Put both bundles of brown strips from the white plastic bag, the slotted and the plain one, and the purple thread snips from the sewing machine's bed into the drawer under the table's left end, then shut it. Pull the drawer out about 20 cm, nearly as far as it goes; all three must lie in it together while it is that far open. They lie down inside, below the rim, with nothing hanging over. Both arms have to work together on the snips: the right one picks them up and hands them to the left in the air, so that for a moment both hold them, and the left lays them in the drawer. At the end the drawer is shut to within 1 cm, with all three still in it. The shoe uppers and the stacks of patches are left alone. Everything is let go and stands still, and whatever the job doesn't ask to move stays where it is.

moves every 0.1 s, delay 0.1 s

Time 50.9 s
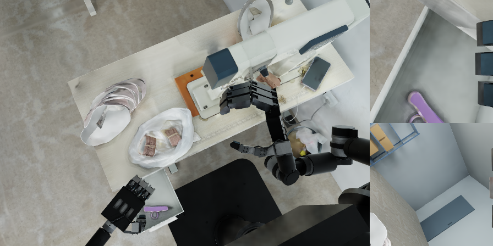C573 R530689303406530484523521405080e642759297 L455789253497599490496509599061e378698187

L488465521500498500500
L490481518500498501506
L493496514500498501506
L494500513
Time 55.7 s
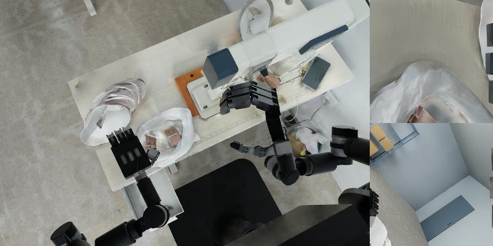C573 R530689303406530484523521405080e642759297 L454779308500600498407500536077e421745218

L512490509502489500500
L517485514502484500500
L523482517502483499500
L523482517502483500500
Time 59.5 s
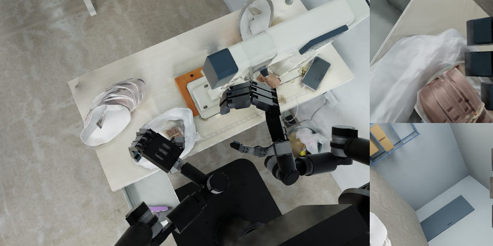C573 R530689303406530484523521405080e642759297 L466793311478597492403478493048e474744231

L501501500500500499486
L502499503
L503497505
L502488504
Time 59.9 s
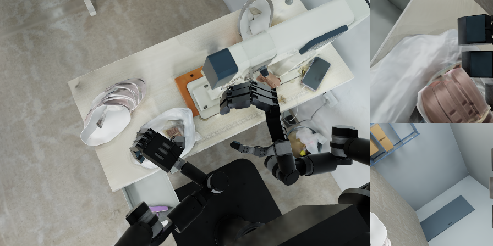C573 R530689303406530484523521405080e642759297 L467793312479597491403478493033e474744231

L501481502
L500473502501504502500
L501467501500508504500
L497464489499512505500
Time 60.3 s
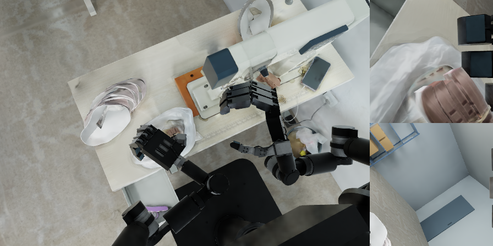C573 R530689303406530484523521405080e642759297 L468781313476597491403475499033e466746230

L494463478499516506500
L491469469499516506500
L490472464499516506500
L490474463499516506500
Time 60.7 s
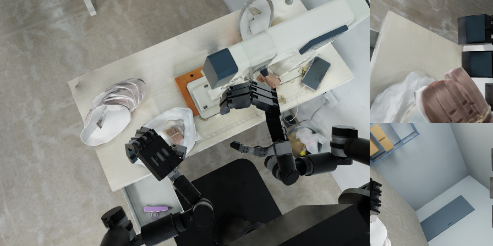C573 R530689303406530484523521405080e642759297 L465767300465594497409466523033e446749224

L490474463499516506500e453500477
L494487479500509504500e475500484
L498498495
hold
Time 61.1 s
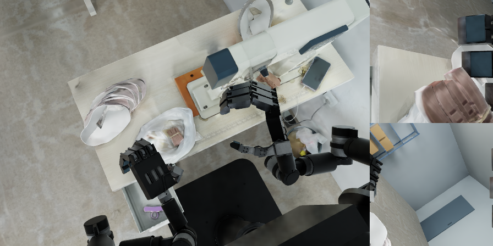C573 R530689303406530484523521405080e642759297 L462761290459591501415461535033e433750217

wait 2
L498504497e497501495
L491515489501501502500e489503482
L484527478502504504500e479503465
L480534468502507505500e471500453
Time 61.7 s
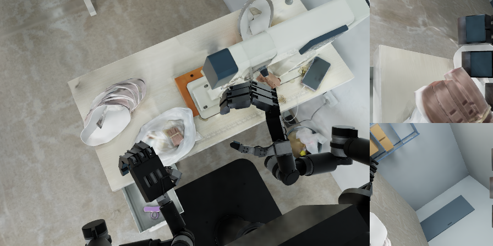C573 R530689303406530484523521405080e642759297 L458766286458590505416459536033e428750209

L481536460502510506500e468495448
L487534455501513506500e468490449
L493530455499515505500e470486456
L497523461498514504500e476485466
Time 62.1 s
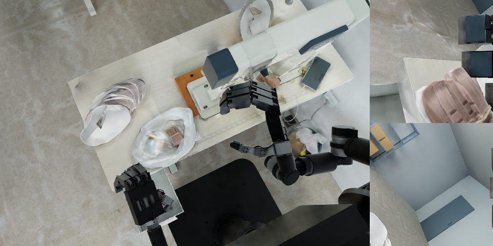C573 R530689303406530484523521405080e642759297 L453782266453587516429452552033e416747190

L499514475498509503500e485490480
L499505490499503501500e494496493
hold
hold
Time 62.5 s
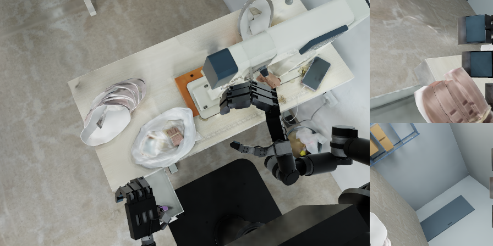C573 R530689303406530484523521405080e642759297 L453785262453586517433452557033e412745184

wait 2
L500506500
L500511500
L499513499
L499513499
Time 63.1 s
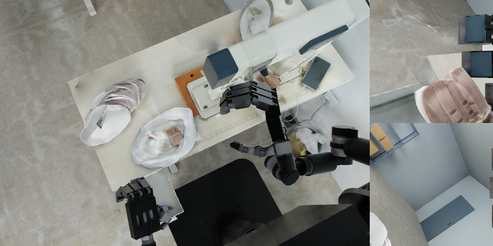C573 R530689303406530484523521405080e642759297 L453789262453586518433452557033e413745184

L499513500
L499513500
L499513499
L499513499
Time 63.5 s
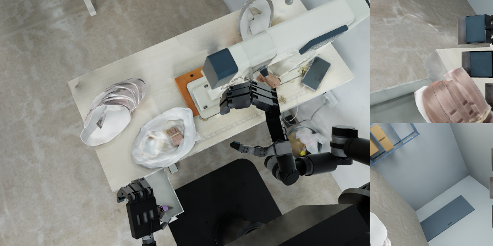C573 R530689303406530484523521405080e642759297 L453794262453586518433452557033e415746184

L499513500
L500513500499501501500
L500513499
L499513499
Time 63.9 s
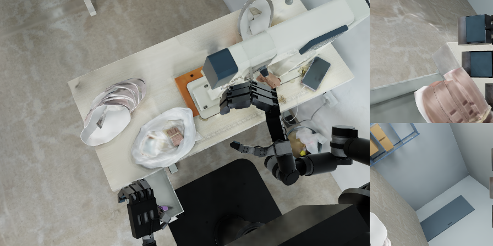C573 R530689303406530484523521405080e642759297 L452800261452586518434452558033e418748184

L499513500
L500513500
L500513500
L500513500
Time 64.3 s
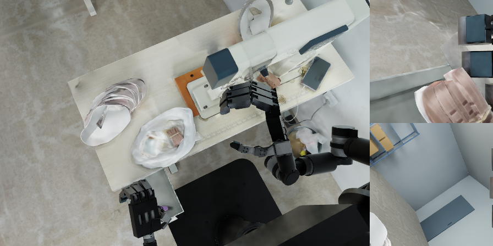C573 R530689303406530484523521405080e642759297 L452805261452586517434452558033e420749184

L500513500
L500513500
L500513500
L500513500
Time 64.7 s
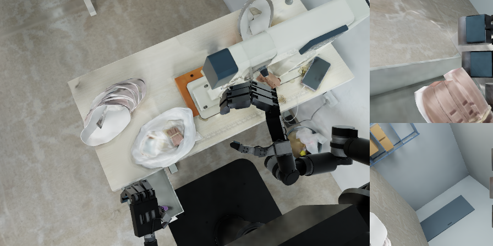C573 R530689303406530484523521405080e642759297 L452811261452586517434452558033e424751184

L500512500
L500511500
L500509500
L500507500
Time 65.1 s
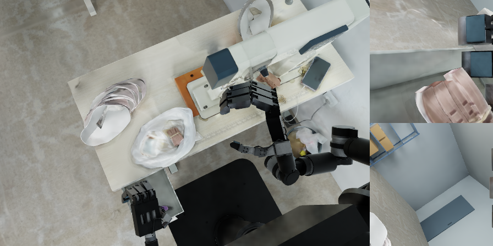C573 R530689303406530484523521405080e642759297 L452816261452586517434452558033e428752184

L500504499500500500520
L500501499500500500520
L501500499500499500521
L501500498500499500516
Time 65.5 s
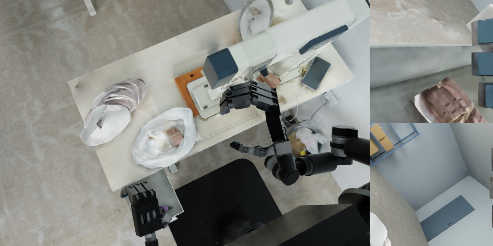C573 R530689303406530484523521405080e642759297 L453817261452586517434452557065e429753184

L501499499500500499506
L501497499
L500491499
L500485500
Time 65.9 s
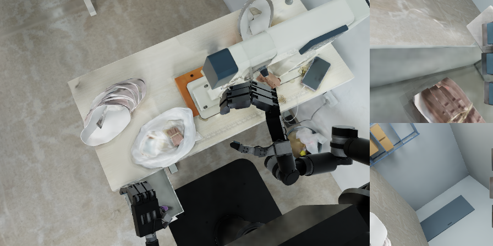C573 R530689303406530484523521405080e642759297 L453814261453586517433452557070e426751184

L500474500
L500466500
L500458500
L500451500
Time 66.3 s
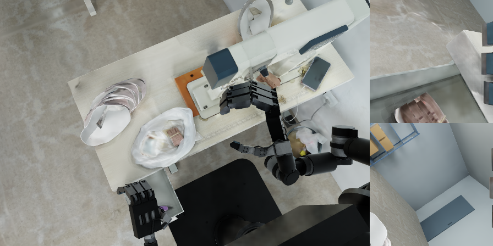C573 R530689303406530484523521405080e642759297 L452801261452586517433452557070e418748184

L506451509499505499500
L513454517497510497500
L512473516497510497500
L508492512498508498500
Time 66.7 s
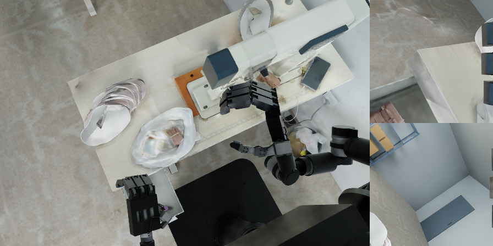C573 R530689303406530484523521405080e642759297 L457783266457588520439456566070e407741187

L507498511498506499500
L507498510497506499500
L508498510497507498500
L508499511497508498500
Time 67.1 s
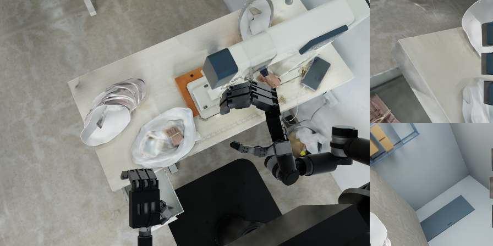C573 R530689303406530484523521405080e642759297 L460782270461590520445460573070e402738191

L507500512497508499500
L507500512498507499500
L504500507499504499500
L504500506498505499500
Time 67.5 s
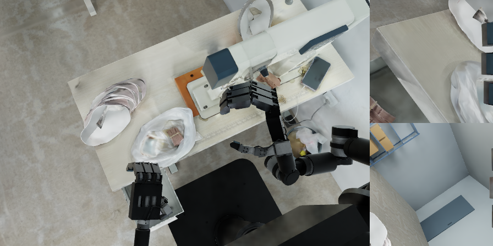C573 R530689303406530484523521405080e642759297 L463782274465591521451463579070e398733195

L507500509497509498500
L507500511497510498500
L505500509497507499500
L506499509497509498500
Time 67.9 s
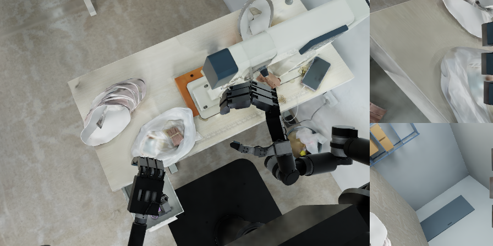C573 R530689303406530484523521405080e642759297 L466782278470593521461468586070e393728198

L507500511496512497500e484477514
L504500510496510499500e487480513
L505499510496512498500
L507499511495516496500
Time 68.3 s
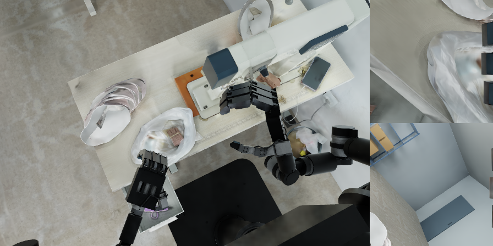C573 R530689303406530484523521405080e642759297 L471782282481597518479478595071e387719203

L505499513495517497500
L505499513495517498500
L502499508498510500500
L502499509499507500500
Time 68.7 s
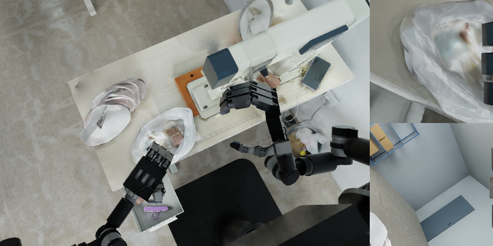C573 R530689303406530484523521405080e642759297 L473782286488598515498484599071e384712206

L506500511496510498500
L506500512497511498500
L506499513498510499500
L507498514499509500500
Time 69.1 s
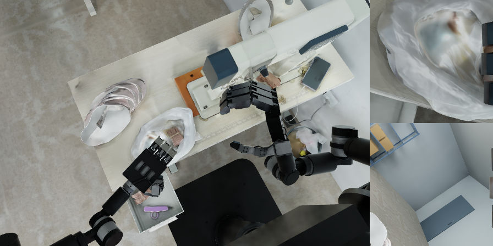C573 R530689303406530484523521405080e642759297 L475782290494599511511490599071e384711211

L507498513499508499500
L507499513499507499500
L507497513499506499500
L507494512499506499500
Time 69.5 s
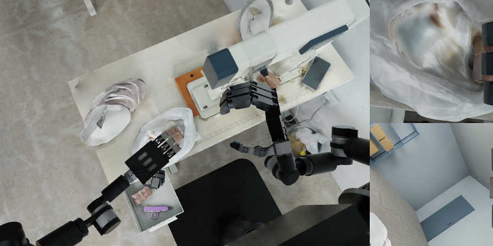C573 R530689303406530484523521405080e642759297 L478782295497600508521493597071e386709218

L507494512499506499500
L507494512499505499500
L506496509500504500500
L514485521498507499500
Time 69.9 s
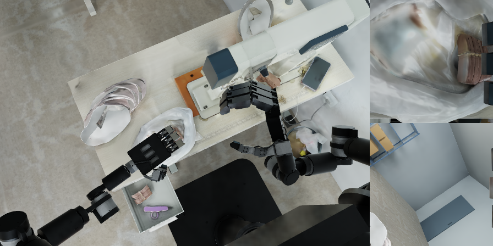C573 R530689303406530484523521405080e642759297 L482779300499600505530496595071e391705230

L522473534496512497500
L525467541498512498500
L525469540499511499500
L515482523500506499500
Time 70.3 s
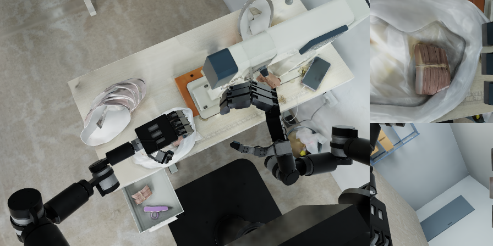C573 R530689303406530484523521405080e642759297 L491768315503600499543499590071e397701242

L505495506e504502503
Le499505497
hold
hold
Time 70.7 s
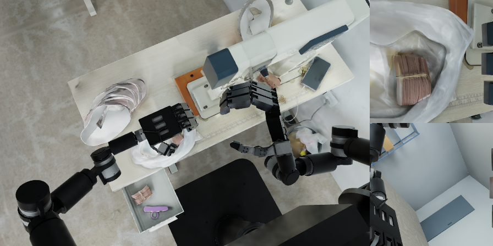C573 R530689303406530484523521405080e642759297 L492767316503600500545498589071e400700246

hold
L498504502504500501500
L495510504508500503500
L495512504508499503500
L495512505507499503500
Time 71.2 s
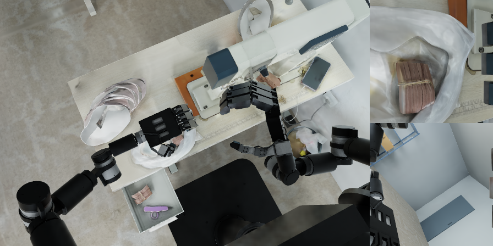C573 R530689303406530484523521405080e642759297 L490770318500600510544492589071e400702245

L495512504507499503500
L496511504508499503500
L496512504508499503500
L495512504508499503500
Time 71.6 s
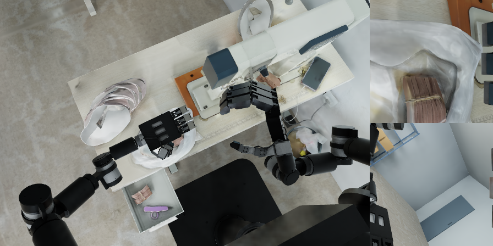C573 R530689303406530484523521405080e642759297 L488776320494597523544482588071e401707243

L495512504508499503500
L495512504508499503500
L496512504507499503500
L496512504507500503500
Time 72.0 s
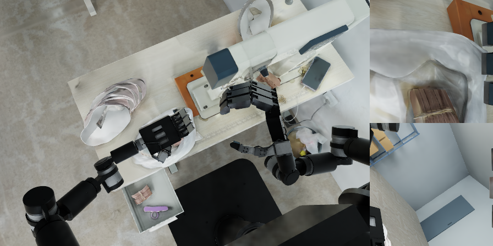C573 R530689303406530484523521405080e642759297 L486780322489594534543474586071e402711241

L497513502505500502500
L499514500
L500514500e507504505
L501513500e508503506
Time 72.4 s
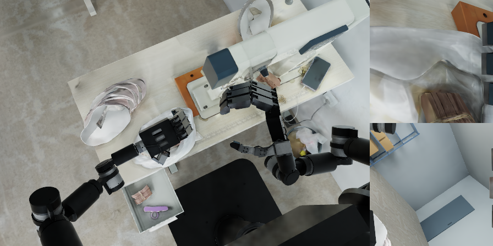C573 R530689303406530484523521405080e642759297 L485786323487592538543471585071e404714241

L501511500
L501510500
L502508499
L503507499
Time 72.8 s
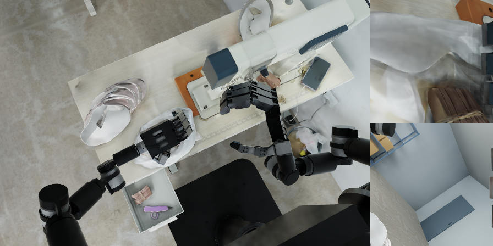C573 R530689303406530484523521405080e642759297 L485790323488592538544470585071e407716243

L503508499500500501496
L503508499
L503507500
L503508499
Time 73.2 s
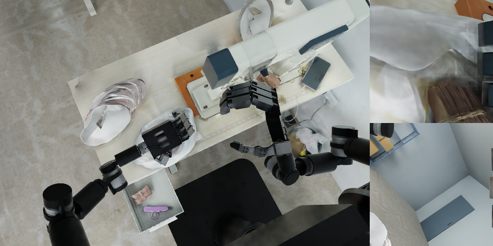C573 R530689303406530484523521405080e642759297 L486792324487591539543470585065e408718243

L502505498500500500483
L501502498500500500483
L500501499500500500488
L499502500499500500486
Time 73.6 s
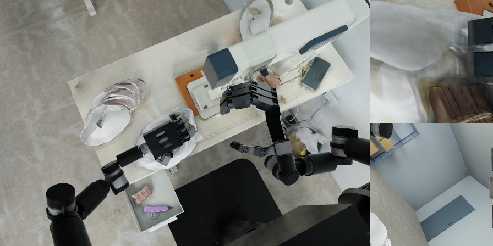C573 R530689303406530484523521405080e642759297 L488793324488591539543469585032e409719243

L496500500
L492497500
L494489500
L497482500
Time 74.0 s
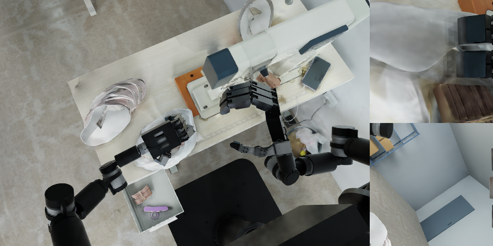C573 R530689303406530484523521405080e642759297 L485792323487592538543471585033e407717242

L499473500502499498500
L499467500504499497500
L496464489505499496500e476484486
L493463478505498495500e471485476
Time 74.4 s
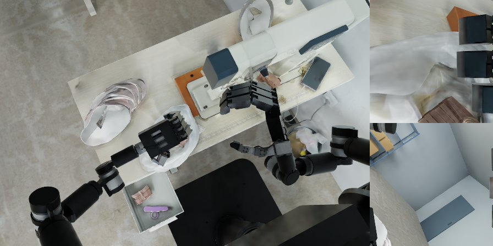C573 R530689303406530484523521405080e642759297 L484776320491589544541463583033e398711236

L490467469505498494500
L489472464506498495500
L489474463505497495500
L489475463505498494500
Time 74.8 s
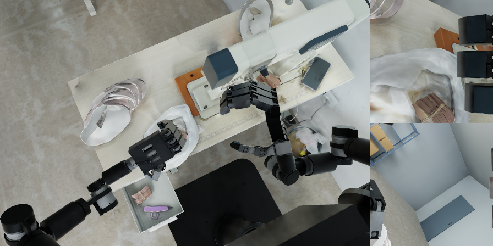C573 R530689303406530484523521405080e642759297 L480763305497586552535453581033e389707225

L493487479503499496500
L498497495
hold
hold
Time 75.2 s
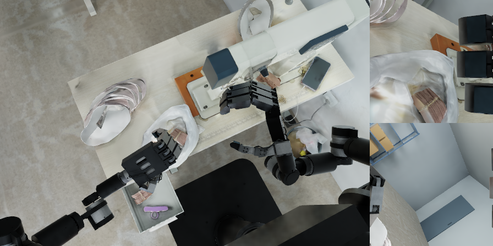C573 R530689303406530484523521405080e642759297 L479761301499585553533450580033e386706221

hold
L504503503497500500527
L509505506494499500527
L511505507493499500506
L511506507493499500500
L510505507494499500500
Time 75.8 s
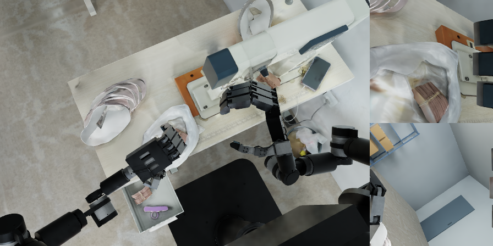C573 R530689303406530484523521405080e642759297 L483764304498590544532459585058e387707223

L510505506494499500526
L509505506494499500526
L509504506494500500506
L508504505495500500500
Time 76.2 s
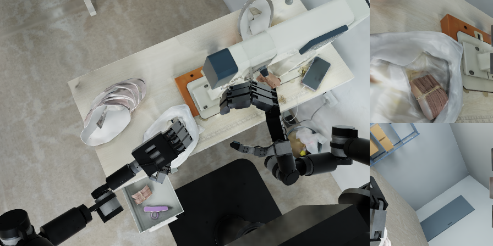C573 R530689303406530484523521405080e642759297 L487766306498593536531467589082e389708226

L507504505496499500500
L507503504496499500500
L505502503
L504502503498500500519
